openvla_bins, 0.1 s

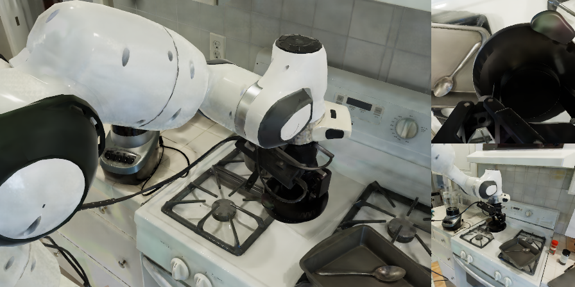R 167 91 873, 12 70 70, -62 -50 61, 64. Camera 827, 0 -80 -60

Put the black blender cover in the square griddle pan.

137 136 126 127 131 130 74
